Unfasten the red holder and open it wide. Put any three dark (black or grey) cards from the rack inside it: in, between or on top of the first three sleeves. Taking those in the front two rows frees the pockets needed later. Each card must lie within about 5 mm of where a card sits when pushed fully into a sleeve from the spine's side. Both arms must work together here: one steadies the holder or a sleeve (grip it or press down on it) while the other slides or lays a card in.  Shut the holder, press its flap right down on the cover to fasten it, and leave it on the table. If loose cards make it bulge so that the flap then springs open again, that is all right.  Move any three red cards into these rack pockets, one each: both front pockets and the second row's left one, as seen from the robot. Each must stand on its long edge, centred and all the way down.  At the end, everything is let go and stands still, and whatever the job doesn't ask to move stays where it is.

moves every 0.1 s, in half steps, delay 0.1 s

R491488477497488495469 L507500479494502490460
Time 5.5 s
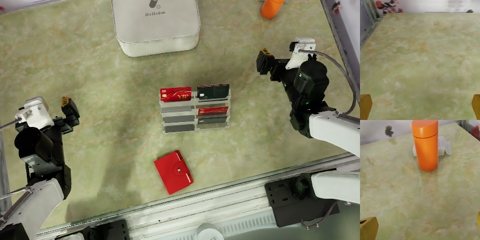C581 R576684328492541591600508505093 L411683289467540586594503535093

R482476453496474491469 L513498460488504479460
R473462430495462485483 L520494439482504469460
R464452422496452483500 L526494432480506463460
R473472438493462486500 L527512445481506467460
R470492432487460483500 L534526440474508461475
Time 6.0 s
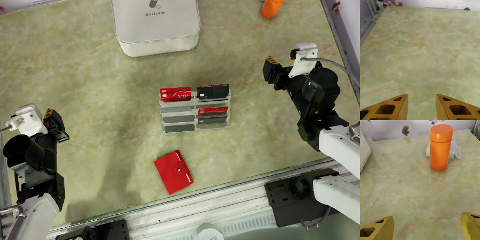C581 R573676320481540589598502520062 L412679282471546584594496535016

R465506420482456480500 L538526433472508459492
R472504432485462484500 L529512445479506465500
R465498428487458485500 L532500448482506463500
R458504421486454482500 L537502445480508461500
R465500437489462485500 L532494458485506466500
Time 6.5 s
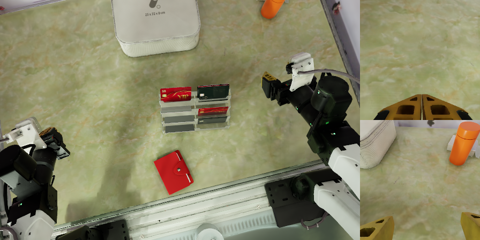C581 R568674308467548581591495541062 L416683270483563576592483534000

R458490433493458486500 L535490455486508464500
R451490427491454486500 L543492448482508461500
R454482440494460488500 L534490457487506466500
R450476439496458489500 L543490454487508466500
R446478432497454487500 L548494449484510462500
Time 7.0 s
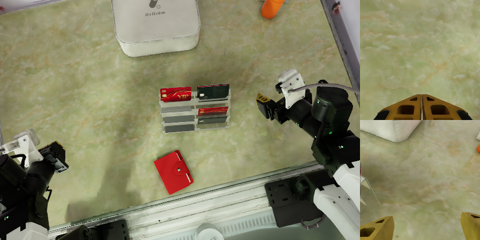C581 R563676296456557569580491559062 L420684261496572569588470536000

R454478442498460491500 L540492458487510468500
R451478438498458489500 L545492457487510466500
R450480433496458489500 L552494452486512464500
R454478442500462492500 L546490459491510469500
R456478439500462492500 L549492458489510467500
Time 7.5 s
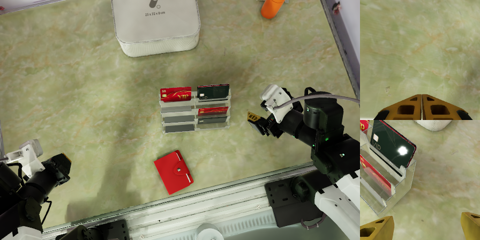C581 R554676285445565553562489577062 L425686252511579560582459539000

R455480435498460489500 L556492453488512464500
R459478444500464492500 L548490462491510469500
R460478442500464490500 L552494459488510464500
R461482438499464487500 L558498454487510460500
R464482449500468490500 L550496462490508465500
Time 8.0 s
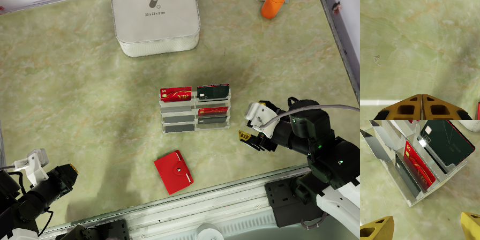C581 R546677273439570537542488590062 L431688245525581553576450541000

R464488451499468487500 L557498458486508462500
R462496450497466485500 L564500451485510458500
R451504444496456483500 L568504444482508453500
R447510443496452481500 L571504440480508452500
R447514453498454483500 L562498455486506462500
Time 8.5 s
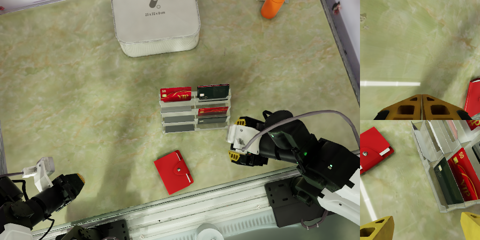C581 R537678262438577518515490598062 L437691238540581544568442544000

R444516457497452485500 L552494469491506469500
R442520464499452487500 L539488480497502477500
R437518469498450491500 L534488485497500479500
R448504478500460500500 L532488487497500479500
R447500480499462504500 L532488487497500479500
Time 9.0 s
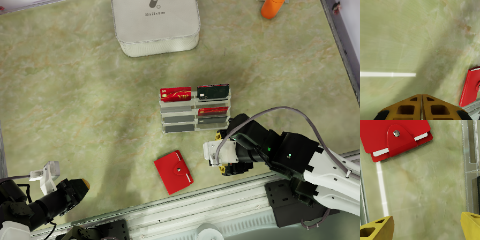C581 R529688254451587497486496599062 L440692234546579540566439544000

R449498480497464503500 L529490488496498481500
R447500480495464503500 L523492489497498487500
R455498482495470503500 L516494491498500491500
R461494481495474505500 L507496495
R463494481495476505500
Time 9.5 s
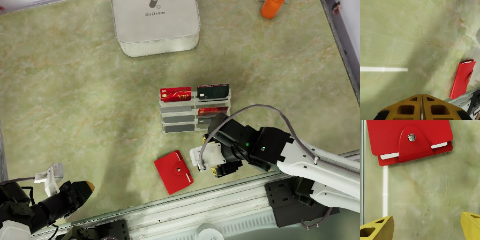C581 R523692252457589488470499595062 L444690233553575539560434545000

R465494482495478505500
R469494483495480505500
R471492481495480505500
R471492481493480505500
R471492483493482503500
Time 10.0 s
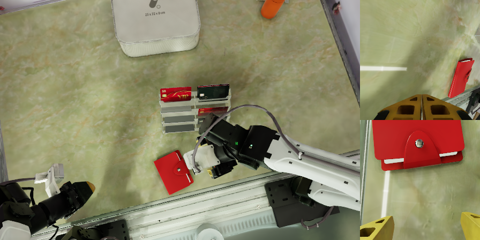C581 R520695251460590483461500592062 L444690233554575539560434545000

R477490484493486505500
R483488484495488505500
R487486485495490505500
R487486485493492505500
R487486487493492505500
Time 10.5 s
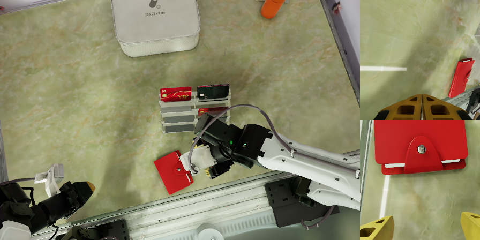C581 R518695250461590481458500591062 L444690233554575539560434545000

R487486487493494505500
R491490488495494503500
R498496489496496501500
R502500492
R503500497
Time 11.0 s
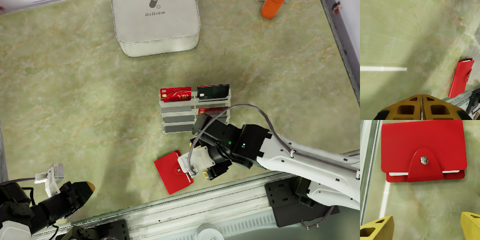C581 R516693249458588479455501589062 L444690233554575539560434545000

hold
hold
hold
hold
R489514495
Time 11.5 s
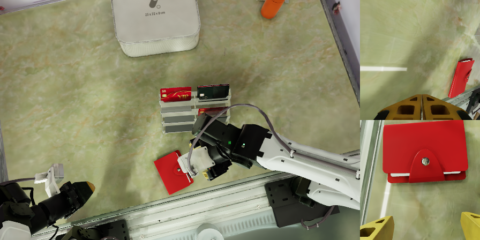C581 R516693249459588478455501589062 L444690233554575539560434545000

R476526490
R464536488
R453536491502506500500
R452526502503508505500
R455520508506510508500
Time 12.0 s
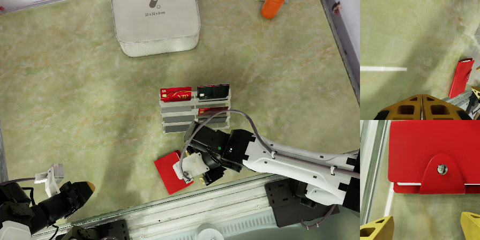C581 R514700244464589473451506587062 L444690233554575539560434545000

R464516512506512508500
R470514514507510506500
R478512516507510504500
R484510515507510504500
R486510515507510504500
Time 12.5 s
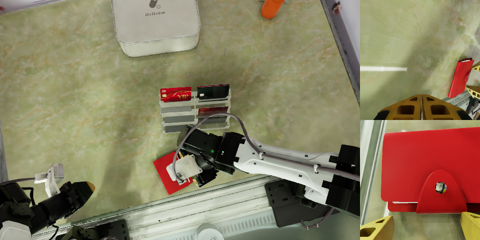C581 R510702243462589473451505587062 L444690233554575539560434545000

R488512516508510502500
R493512515506508501500
R493512515506508499500
R495512515506508499500
R497512514506506499500
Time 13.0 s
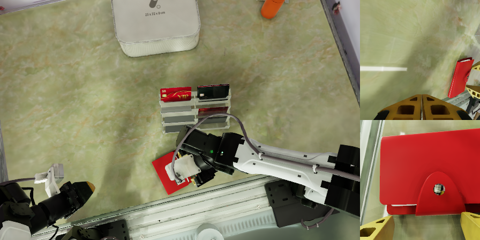C581 R508702243460588474452505588061 L444690233554575539560434545000

R499512514506506499460
R499512512506506499460
R507510504501504496477
R507508504
R507506504
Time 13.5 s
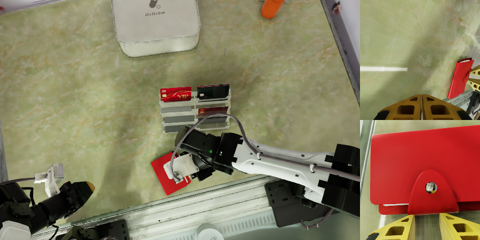C581 R507702245459588476454502589021 L444690233553575539560434545000

R507506504
R507506504
R507506504
R507506504
R506506501
R506494501
R506484501
R492478500
R480474499500498498500
R453474500500496498500
R428474492500492502500
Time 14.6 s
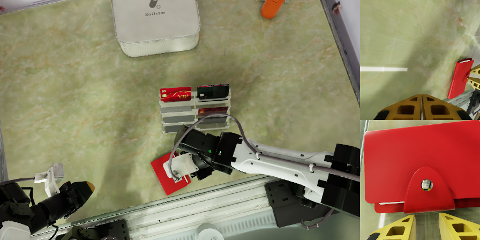C581 R507702246461589479455502589020 L444690233553575539560434545000

R417478487498490502500
R415482485498488502500
R417484487496490501500
R417488485496490501500
R420490484496488499500
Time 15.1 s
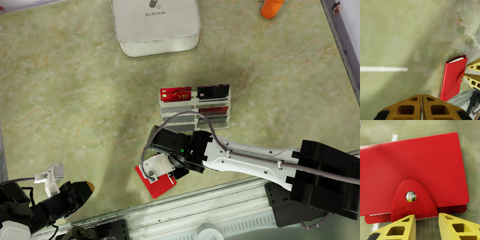C581 R490701246461589478451500587020 L444690233553575539560434545000

R420492482494488499500
R421496478495486497500
R423500476495486497500
R427502477495486497500
R435502477495486497500
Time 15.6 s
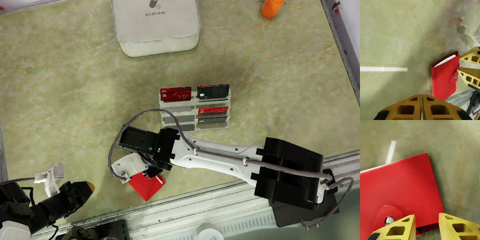C581 R473701246461589476447500585020 L444690233553575539560434545000

R455490480495488497500
R464492477495488497500
R472492477495488497500
R472492479497488497500
R480492479497488497500
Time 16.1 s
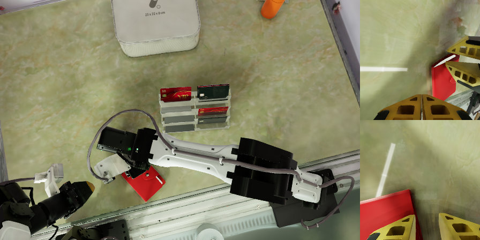C581 R463701246462589475445500584020 L444690233553575539560434545000

R490494479497488497500
R498494481497490497500
R502494482497490497500
R502496482496490499500
R502502482496490499500
R502506482497490497500
R504510480497490497500
R504514482497490497500
R504516480497490497500
R506518481495490497500
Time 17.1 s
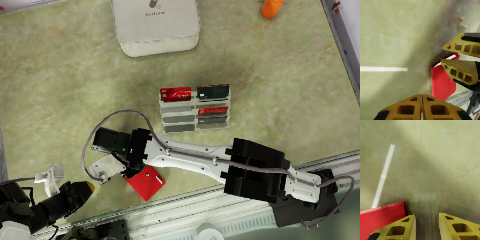C581 R460702246462589475445500583020 L444690233553575539560434545000

R506518481495490497500
R508516481495490495500
R511516480495490495500
R511516480495490495500
R511516480495490495500
R510516482495490495500
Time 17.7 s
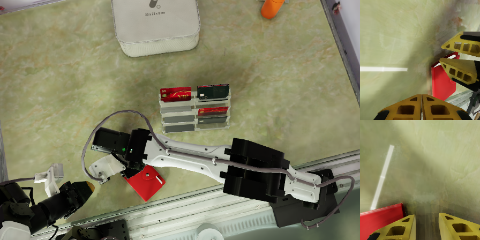C581 R459702246461589475444499583020 L444690233553575539560434545000

R510516482495492495500
R510516482495494495500
R510496482495492495540
R510478482495488493540
R521460478494486492523
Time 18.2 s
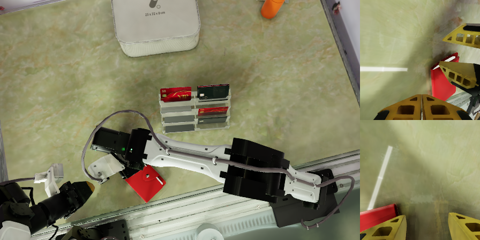C581 R458702246460588476443497582049 L444690233553575539560434545000

R532444478492484490500
R553444483493482494500
R570442489492482498500
R587442495493484503500
R593444497493484505500
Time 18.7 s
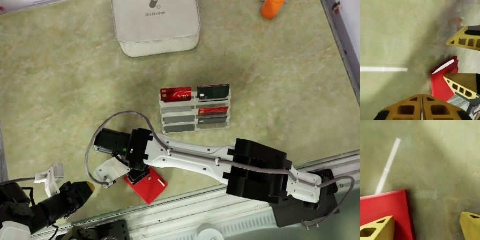C581 R466701244468590472437502578061 L444690233553575539560434545000

R564442506494490509500
R547444509495492511500
R537444508497492514500
R539446507497492512500
R537448508497492512500
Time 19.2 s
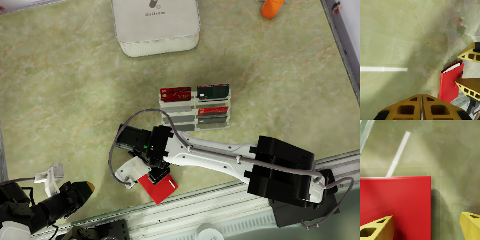C581 R479701244472591468433505574061 L444690233553575539560434545000

R525450508497494512500
R521452507497496512500
R521454505498496510500
R523454505498496510500
R525456506498496508500
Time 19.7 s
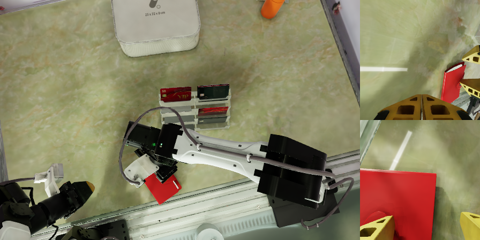C581 R483700244471590467431504572061 L444690233553575539560434545000

R527456506498498508500
R523456505498498508500
R517456506498498508500
R511456507498498508500
R509456506498500508500
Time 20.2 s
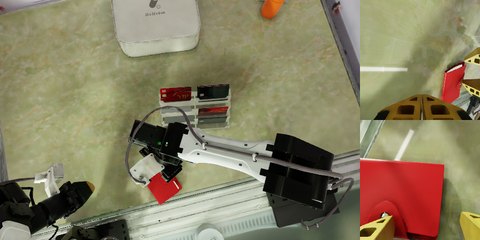C581 R486700244472590467430504571061 L444690233553575539560434545000

R507456506498500508500
R507456506498500508500
R507456506498500508500
R505456503498500508500
R500460500498500508500
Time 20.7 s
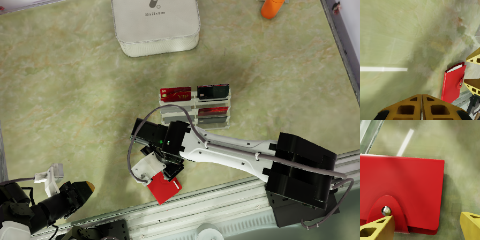C581 R487699245471590467430504571061 L444690233553575539560434545000

R497474495497498505500
R499492494
R499502496
hold
R496502501
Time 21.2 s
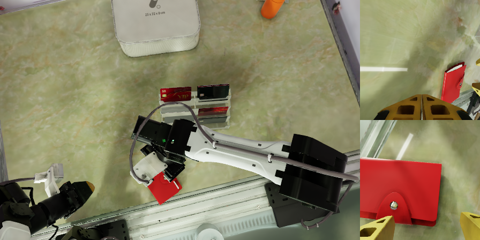C581 R487694245469589466429503571061 L444690233553575539560434545000

R498502502
R498502502
R498502502
R498502502
R498502502
R498502502
R498502502
R498502502
R498502502
R498502502
R498502502
R498502502
R513508495502508500500
R531512491502514500500
R551518483502520500500
R551506483503524503500
R527490492506522510500
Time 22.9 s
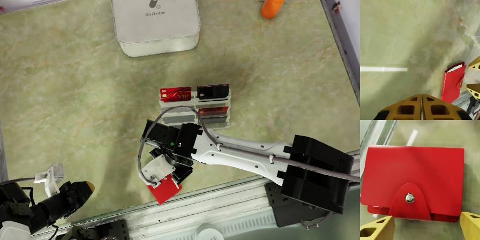C581 R495699242472589465433508573061 L444690233553575539560434545000

R510492500508520510500
R506502499508518508500
R509508498507516506500
R504510499507512506500
R494506499509510506500
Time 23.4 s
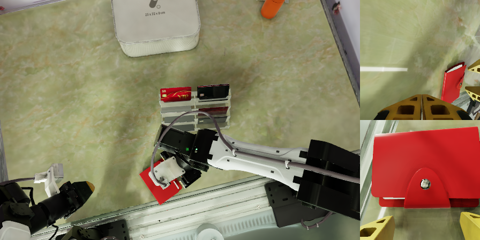C581 R499701241468589467439507579061 L444690233553575539560434545000

R490506498509508506500
R493506496509506506500
R495510495507504504500
R495514495506504501500
R495514495506504501500
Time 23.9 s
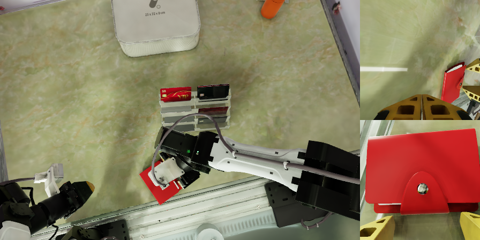C581 R498701241464588469440504580061 L444690233553575539560434545000

R499514496506504499500
R501516494506504499500
R505516495505504497500
R505516495505504497500
R507516495505504497500
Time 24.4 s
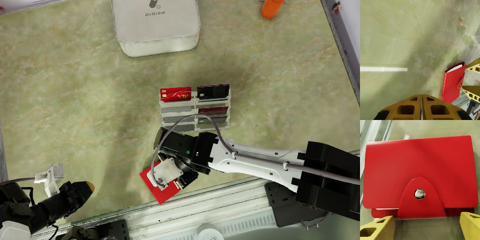C581 R497701241463588469440503580061 L444690233553575539560434545000

R507514497505504497500
R504510499
R500502502
R498500502500502500460
R500500500500500500460
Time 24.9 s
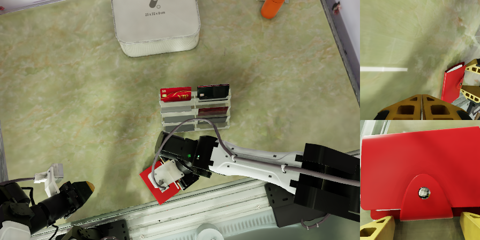C581 R497703241464589472442502581051 L444690233553575539560434545000

R500500500500500500477
R500500500498500500478
R500500500500500500478
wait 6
R498490500
R496482499
R479480501
R463480502
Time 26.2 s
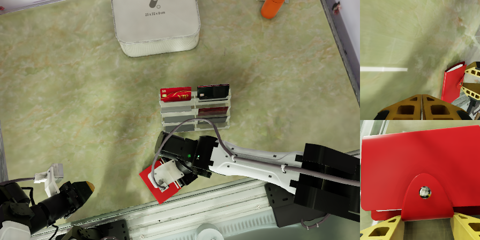C581 R497703241464589472442502582042 L444690233553575539560434545000

R439480505
R429486504
R431492505
R434494503
R433492505
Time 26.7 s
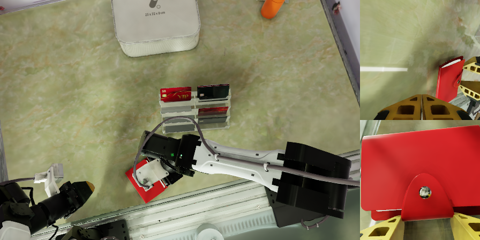C581 R486702242463589473442501581042 L444690233553575539560434545000

R433492505
R433492505
R436492504
R440494503
R447494500
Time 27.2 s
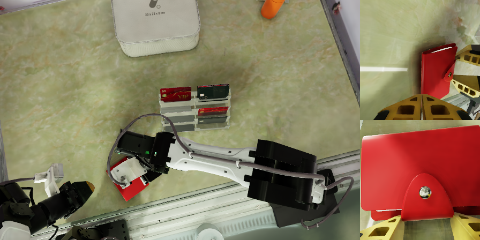C581 R472702243462589473442500582042 L444690233553575539560434545000

R461496501
R467496501
R473496500
R473496500
R478496499
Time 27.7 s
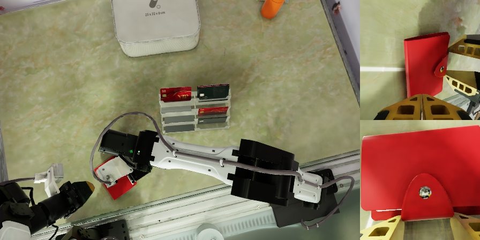C581 R464702244463589473442501582042 L444690233553575539560434545000

R482496498
R488498499
R492498498
R494500499
R494502499
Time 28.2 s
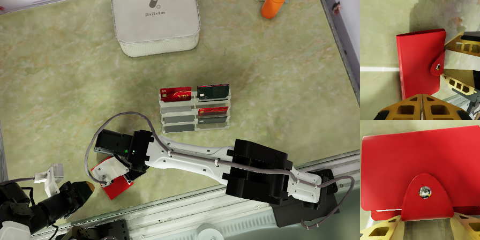C581 R462702244463589473442501582042 L444690233553575539560434545000

R494504499
R494508501
R494508499
R492508500
R492506500
R492504500
R492504500
R492504500
R492504500
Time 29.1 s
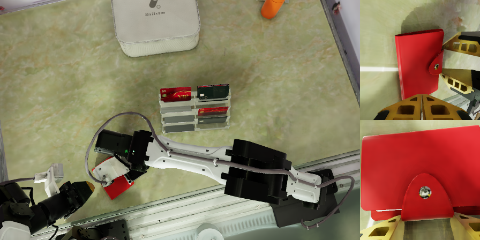C581 R462703244464589473442502582042 L444690233553575539560434545000

R494504501
R496502499
hold
hold
L507514504
L515530507
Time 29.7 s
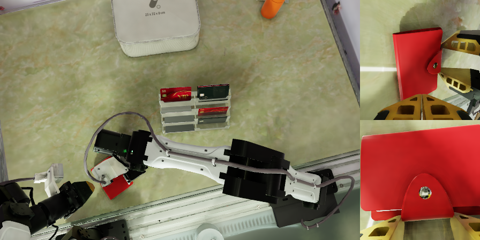C581 R462704244464589473442502582042 L444690233553575539560434545000

L521542509
L526550510
L518540512
L509532512
L504526511
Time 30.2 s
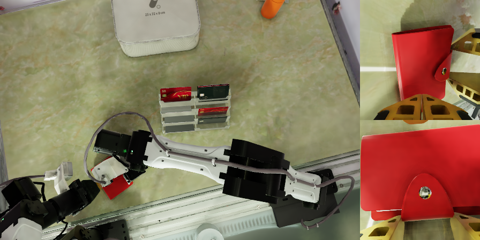C581 R461704244464589473442502582042 L447696234553576538562435545000

L507526506
L510520502
L510514500
L509512498498500498500
L508516492494500499500
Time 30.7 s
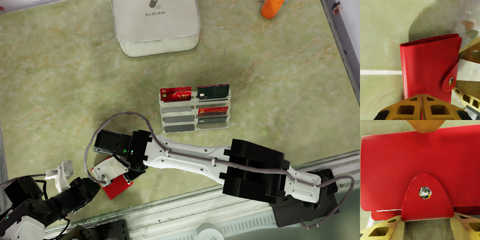C581 R461704244464589473442502582042 L446699235551577539562436545000

R500500500489500512490 L509518488492502500500
R500500500480500526490 L507522485491502502500
R502502500471500537490 L507520485491502502500
R504500501467500544490 L507518487492500500500
R504500499467500544490 L507518487492500500500
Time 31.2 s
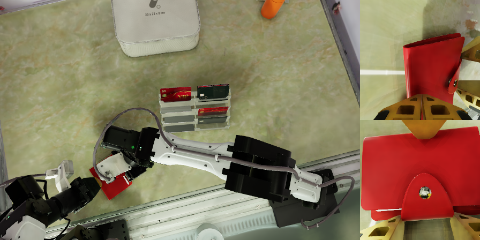C581 R461704244454582465442502582042 L446700235550577539562436546000

R504500499467500544490 L507518487492500500500
R506500501477500530490 L507516487494502499500
R508498502488500516490 L509514490494502499500
R510500500495502505490 L506512491
R512500501 L503506497
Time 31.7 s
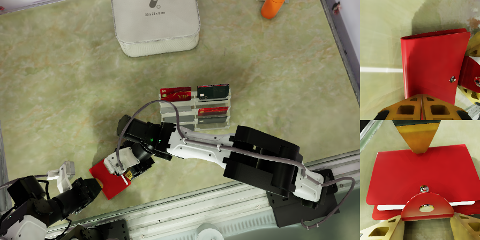C581 R460704244438564454442502581042 L446701234551578537562437547000

R512500501498500502522 L503506497
R512500501498500502522 L503506497
R512500501498500502518 L501506496
R512498501 L501506494
R512498501 L501506494
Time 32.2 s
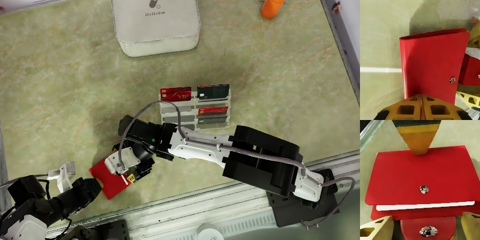C581 R460704244436562455442500581063 L447701234551578537562437547000

R512498501 L501506494
R516480502497500495500 L501506494
R520460502497500495500 L501506494
R524442503 L501506494
R521424509 L501506494
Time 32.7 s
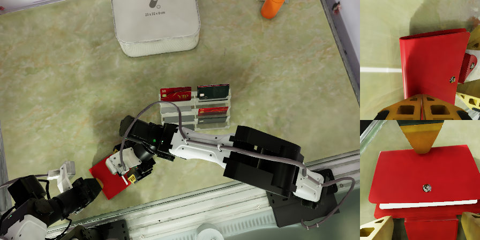C581 R461704243437563454442502581063 L447701234551578537562437547000

R510424510491512496500 L501506494
R502426511483522494500 L501506494
R497436505476532490466 L501506494
R497444503470538487466 L501506494
R496448501471540485482 L501506494
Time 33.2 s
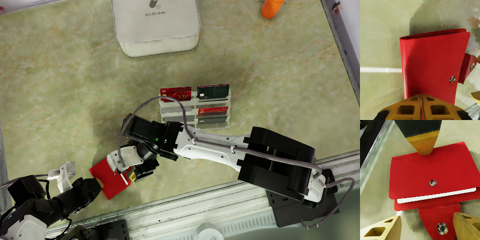C581 R465699243439564453451516586039 L447701234551578537562437547000

R491444502472542488500 L501506494
R489442504474544490500 L501506494
R487442503474546490500 L501506494
R482442500476546490500 L501506494
R478442497477544493500 L501506494
